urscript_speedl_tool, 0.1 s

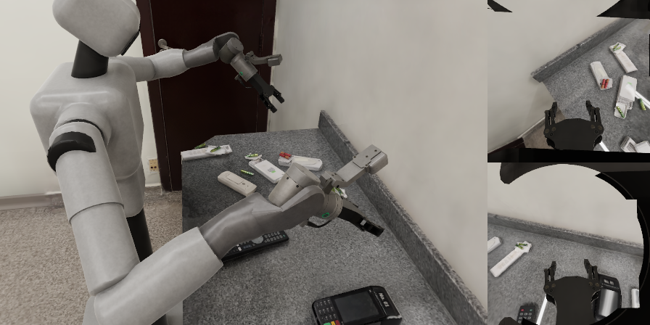R 272 520 547, 72 60 35, 45 -1 -90, 72. L 129 528 1152, 68 68 -27, -42 6 -91, 72. Camera 666, 0 56 83, 100 -1 0

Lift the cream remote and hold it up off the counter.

speedl(in_tool([0.000, 0.000, 0.000, 0.00, 0.00, 0.00]), a=5) # right
rq_move(0) # right
speedl(in_tool([0.031, 0.139, 0.031, -0.87, -0.48, 1.11]), a=5) # left
rq_move(0) # left
